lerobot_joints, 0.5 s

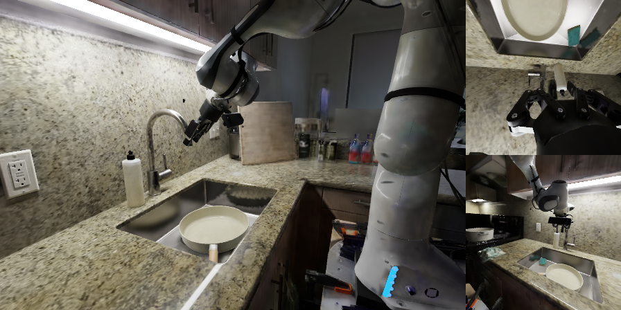R joints -14 -4 8 -136 44 167 -52, 614 -88 242, 61 6 -79, -11 99 0, 64. Camera 122 563 384, 43 -87 -23, -90 -44 -1
{"j1.pos": -13.9, "j2.pos": -4.0, "j3.pos": 7.6, "j4.pos": -136.2, "j5.pos": 44.4, "j6.pos": 167.2, "j7.pos": -51.8, "grip.pos": 71}

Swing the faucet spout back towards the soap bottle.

{"j1.pos": -13.4, "j2.pos": -1.3, "j3.pos": 10.5, "j4.pos": -134.7, "j5.pos": 32.8, "j6.pos": 170.3, "j7.pos": -36.1, "grip.pos": 46}
